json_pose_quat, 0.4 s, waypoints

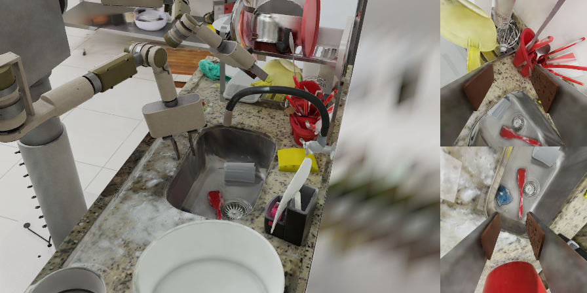R 527 -39 133, 15 9 -99, 87 45 17, 35. L 634 341 190, 63 37 -68, 71 -62 32, 51. Camera 921 -913 912, -25 74 -62, 95 32 0
{"right": {"position": [0.527, -0.039, 0.133], "rotation": [0.041, 0.517, 0.852, 0.075], "gripper": 0.035}, "left": {"position": [0.634, 0.341, 0.190], "rotation": [0.017, -0.807, -0.434, -0.401], "gripper": 0.051}}

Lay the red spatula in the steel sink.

{"done": true}
